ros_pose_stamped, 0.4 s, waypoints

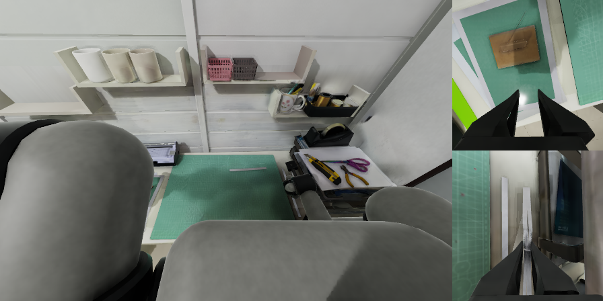R 425 -297 40, 46 -41 -78, 1 -88 47, 13. L 308 472 66, 24 -7 -97, -28 -96 0, 34. Base. Camera 64 59 646, 70 -1 -72, 0 -100 1
right_pose: {position: {x: 0.4251, y: -0.2974, z: 0.0396}, orientation: {x: 0.942, y: 0.061, z: 0.231, w: 0.235}}
right_gripper: {position: 0.0129}
left_pose: {position: {x: 0.3080, y: 0.4722, z: 0.0659}, orientation: {x: 0.982, y: -0.139, z: 0.126, w: 0.018}}
left_gripper: {position: 0.0336}
base: {forward: 0.0000, left: 0.0000, turn_left: 0.000}

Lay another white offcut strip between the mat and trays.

right_pose: {position: {x: 0.4235, y: -0.3044, z: 0.0328}, orientation: {x: 0.944, y: 0.057, z: 0.227, w: 0.233}}
right_gripper: {position: 0.0106}
left_pose: {position: {x: 0.3080, y: 0.4722, z: 0.0658}, orientation: {x: 0.982, y: -0.139, z: 0.126, w: 0.018}}
left_gripper: {position: 0.0338}
